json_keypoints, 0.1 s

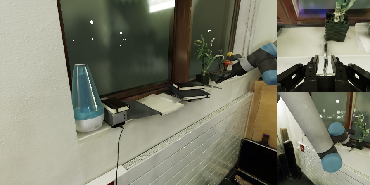R 665 -239 54, 77 -2 -64, -2 -100 0, 28. Camera 239 743 288, 74 -60 -30, -64 -77 -2
{"arm": {"points": [572.9, -237.0, 131.0, 665.4, -215.2, 53.9, 664.3, -263.1, 53.9]}}

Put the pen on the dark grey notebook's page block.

{"arm": {"points": [591.3, -238.3, 116.9, 683.8, -216.5, 39.8, 682.6, -264.5, 39.8]}}
